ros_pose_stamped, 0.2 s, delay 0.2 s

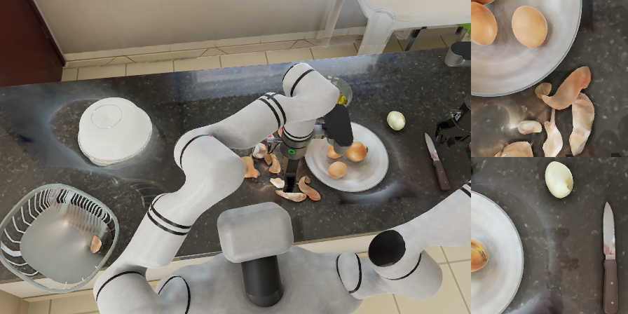R 273 -478 163, 0 -1 -100, -12 -99 1, 20. L 260 -108 91, 1 -1 -100, -99 14 -1, 39. Camera -137 69 883, 52 -7 -85, -13 -99 0
right_pose: {position: {x: 0.2725, y: -0.4780, z: 0.1632}, orientation: {x: 0.998, y: -0.062, z: -0.002, w: 0.003}}
right_gripper: {position: 0.0198}
left_pose: {position: {x: 0.2602, y: -0.1078, z: 0.0915}, orientation: {x: -0.656, y: 0.755, z: -0.009, w: 0.001}}
left_gripper: {position: 0.0394}

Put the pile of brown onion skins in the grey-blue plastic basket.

right_pose: {position: {x: 0.2726, y: -0.4781, z: 0.1632}, orientation: {x: 0.998, y: -0.062, z: -0.002, w: 0.003}}
right_gripper: {position: 0.0201}
left_pose: {position: {x: 0.2565, y: -0.1224, z: 0.0392}, orientation: {x: -0.655, y: 0.756, z: -0.005, w: 0.000}}
left_gripper: {position: 0.0387}
